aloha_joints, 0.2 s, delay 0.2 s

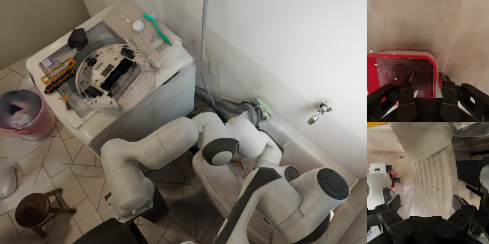R joints 1 -40 0 -154 0 113 45, 327 -205 494, -2 -1 -100, -100 -3 2, 85. L joints -15 63 -21 -91 48 143 -26, 537 -148 65, 7 11 -99, -99 -7 -8, 36. Camera 28 -81 1300, 30 35 -89, 76 -65 0
[-0.265, 1.097, -0.368, -1.592, 0.842, 2.503, -0.454, 0.43, 0.015, -0.697, -0.001, -2.683, -0.008, 1.964, 0.781, 1.00]

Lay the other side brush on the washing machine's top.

[-0.206, 0.941, -0.407, -1.711, 0.820, 2.333, -0.275, 0.42, 0.015, -0.697, -0.001, -2.683, -0.008, 1.964, 0.781, 1.00]
